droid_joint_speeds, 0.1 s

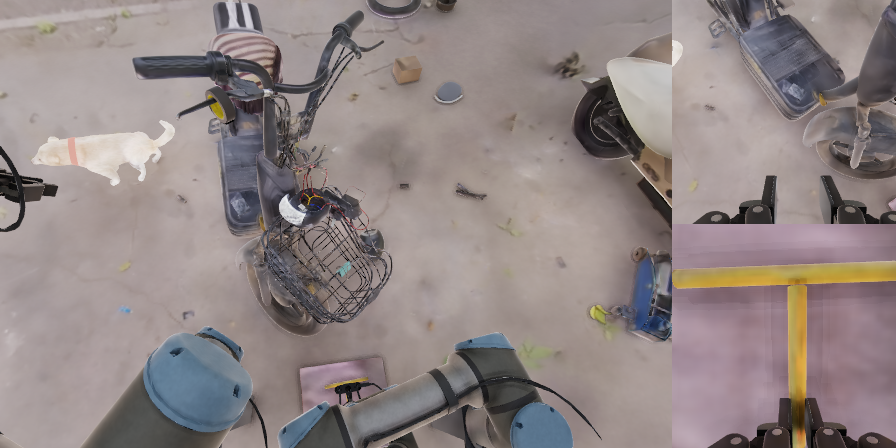R joints 22 -176 -126 33 90 101, 5 -32 80, 3 1 -100, 19 -98 0, 12. L joints -31 -71 -91 -103 65 80, 394 560 942, 42 -17 -89, -37 -93 0, 32. Camera 77 21 1467, 43 1 -90, 2 -100 0

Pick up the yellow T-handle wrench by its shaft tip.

[0.17, -0.03, 0.04, -0.03, -0.02, 0.25, 1.00, 0.00, 0.00, 0.00, 0.00, 0.00, 0.00, 0.64]
